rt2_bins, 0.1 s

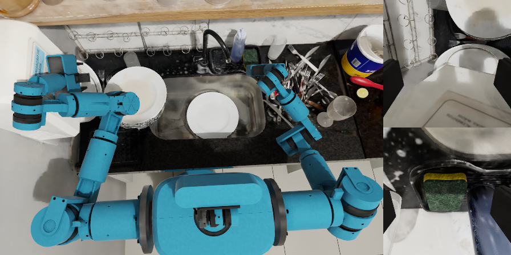R 628 -289 261, 53 1 -85, -1 100 0, 72. L 461 401 559, 56 0 -83, -83 -1 -56, 72. Camera 19 47 1321, 30 -1 -95, -5 -100 0

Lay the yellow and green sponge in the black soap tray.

1 128 128 128 128 128 128 0 128 128 128 128 128 128 0
